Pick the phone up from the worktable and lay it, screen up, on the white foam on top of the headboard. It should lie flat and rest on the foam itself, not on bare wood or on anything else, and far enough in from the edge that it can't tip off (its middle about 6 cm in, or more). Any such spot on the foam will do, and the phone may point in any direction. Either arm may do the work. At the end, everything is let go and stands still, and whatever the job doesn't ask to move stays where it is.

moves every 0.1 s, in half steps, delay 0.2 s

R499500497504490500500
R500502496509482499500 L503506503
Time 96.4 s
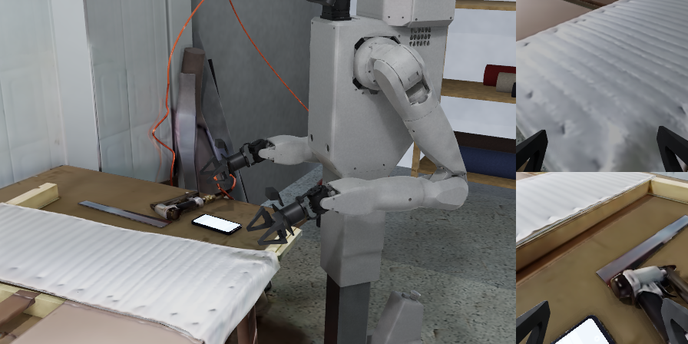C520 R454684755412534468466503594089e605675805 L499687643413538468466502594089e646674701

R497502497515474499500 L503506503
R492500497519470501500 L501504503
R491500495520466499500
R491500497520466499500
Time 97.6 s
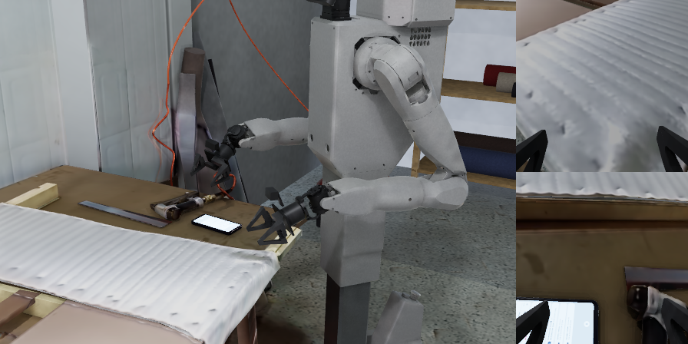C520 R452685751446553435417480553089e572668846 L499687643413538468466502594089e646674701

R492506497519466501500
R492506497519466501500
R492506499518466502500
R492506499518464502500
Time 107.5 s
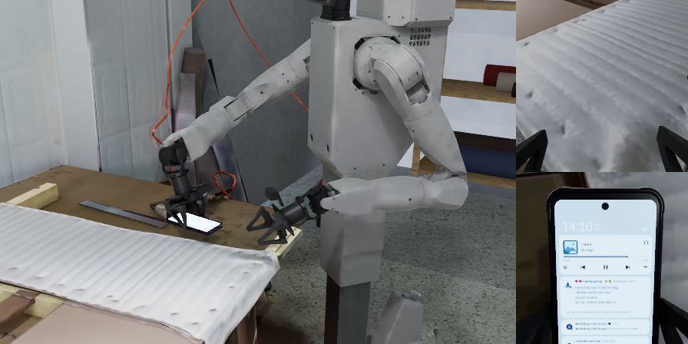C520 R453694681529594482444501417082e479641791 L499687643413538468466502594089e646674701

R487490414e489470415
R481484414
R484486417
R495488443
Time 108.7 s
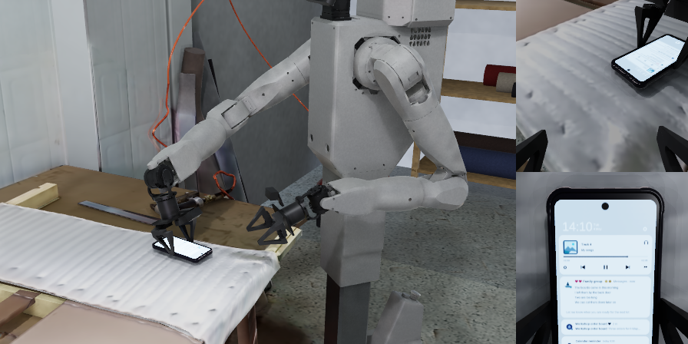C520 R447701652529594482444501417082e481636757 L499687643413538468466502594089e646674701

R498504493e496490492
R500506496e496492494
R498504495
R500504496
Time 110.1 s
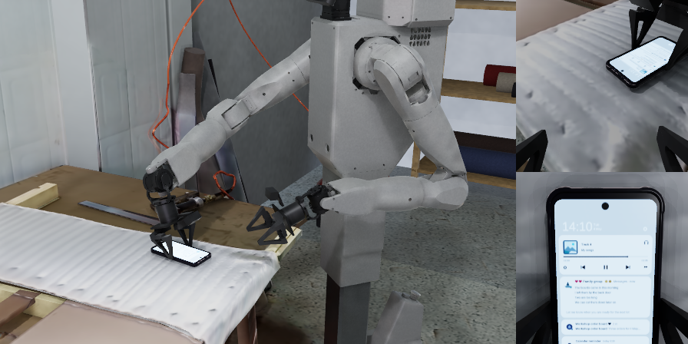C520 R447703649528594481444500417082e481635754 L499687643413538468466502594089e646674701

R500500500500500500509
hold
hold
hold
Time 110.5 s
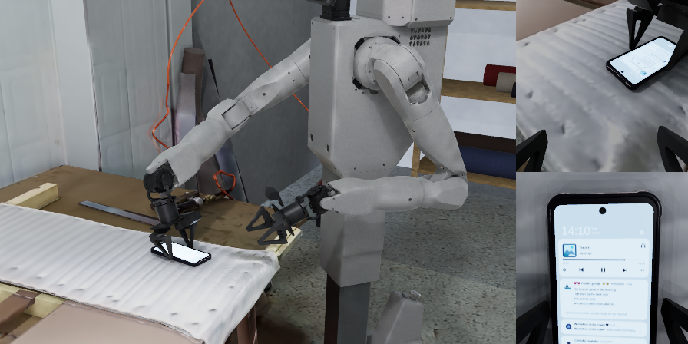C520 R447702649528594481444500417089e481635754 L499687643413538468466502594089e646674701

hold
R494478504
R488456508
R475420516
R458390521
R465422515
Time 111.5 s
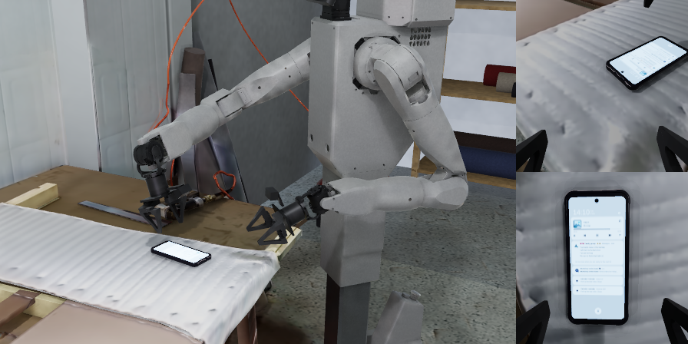C520 R440684652527594480444499417089e475628759 L499687643413538468466502594089e646674701

hold
hold
hold
hold
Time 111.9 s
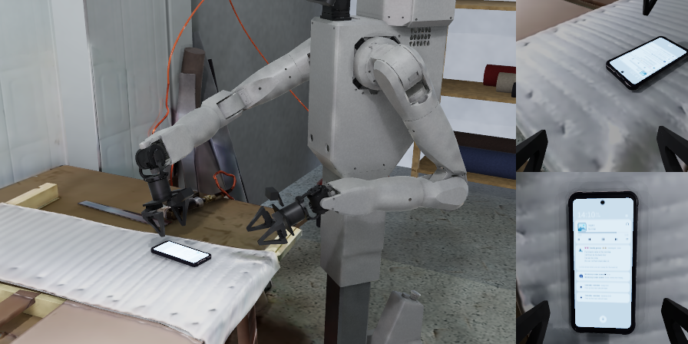C520 R442686652528594481445500417089e476629759 L499687643413538468466502594089e646674701

hold
hold
hold
hold
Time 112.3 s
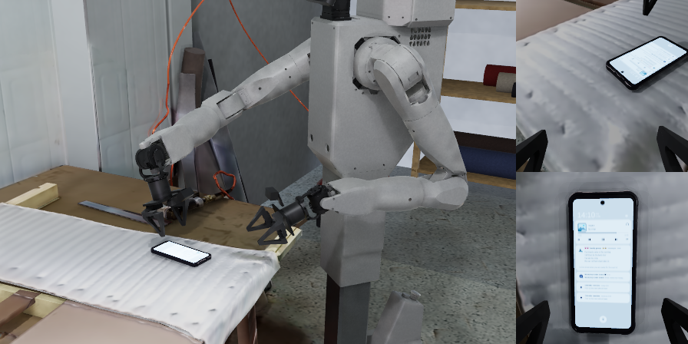C520 R442686652528594481444500417089e476629759 L499687643413538468466502594089e646674701

hold
hold
hold
hold
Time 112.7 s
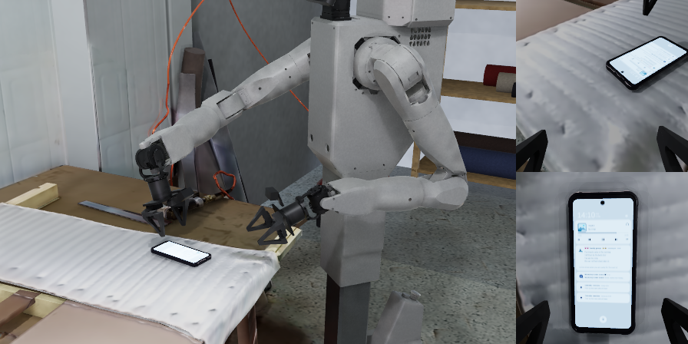C520 R442686652528594481444500417089e476629759 L499687643413538468466502594089e646674701

hold
hold
hold
hold
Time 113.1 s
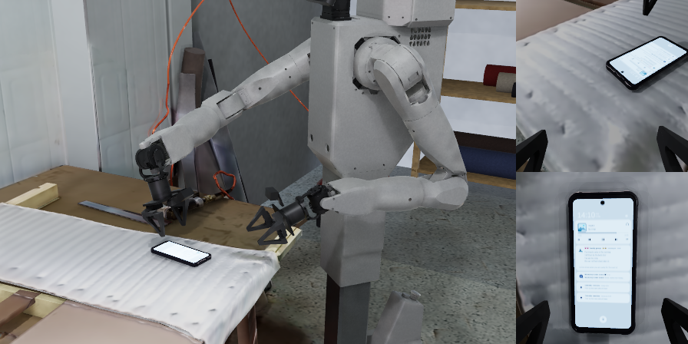C520 R442686652528594481444500417089e476629759 L499687643413538468466502594089e646674701

done
